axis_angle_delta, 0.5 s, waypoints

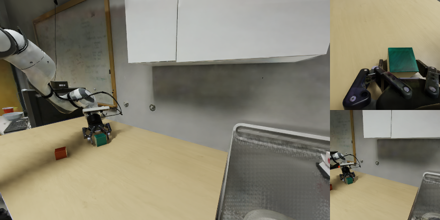R 574 30 18, -28 -71 -65, -94 35 1, 78. Camera 197 -596 365, 84 48 -24, 50 -87 2

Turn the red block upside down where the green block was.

position: -2.6 1.1 10.1; rotation: -0.55 -0.33 -0.77 0.7; gripper: 8.8
